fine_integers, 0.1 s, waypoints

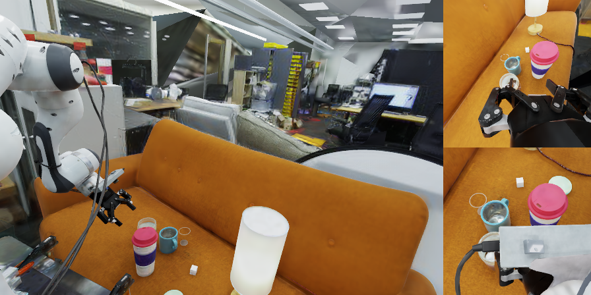R 501 175 182, 22 -70 -68, -98 -16 -14, 87. Camera -60 -426 791, 88 34 -34, 38 -92 8
50127,17535,18231,18952,-17129,9594,8720

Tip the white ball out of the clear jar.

54122,20378,12555,20424,-13788,11083,8720
